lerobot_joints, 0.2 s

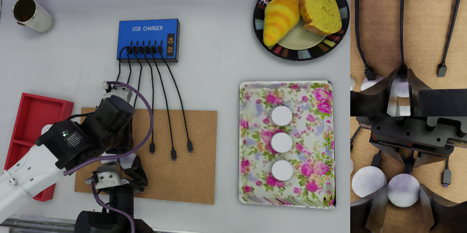R joints 71 114 50 25 52 31, 254 53 25, 90 19 -39, 22 -98 1, 49. L joints -40 118 87 -50 -8 -38, 306 52 29, 20 0 -98, -2 -100 0, 12. Camera 300 -206 705, 11 19 -98, 2 -98 -19
{"right_j1.pos": 70.7, "right_j2.pos": 113.6, "right_j3.pos": 50.1, "right_j4.pos": 25.3, "right_j5.pos": 52.2, "right_j6.pos": 31.2, "right_grip.pos": 55, "left_j1.pos": -39.9, "left_j2.pos": 117.6, "left_j3.pos": 86.6, "left_j4.pos": -49.6, "left_j5.pos": -8.0, "left_j6.pos": -38.2, "left_grip.pos": 13}

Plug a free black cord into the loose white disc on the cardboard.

{"right_j1.pos": 70.7, "right_j2.pos": 113.6, "right_j3.pos": 50.1, "right_j4.pos": 25.3, "right_j5.pos": 52.1, "right_j6.pos": 31.2, "right_grip.pos": 40, "left_j1.pos": -39.8, "left_j2.pos": 117.7, "left_j3.pos": 86.4, "left_j4.pos": -49.9, "left_j5.pos": -7.3, "left_j6.pos": -38.2, "left_grip.pos": 0}
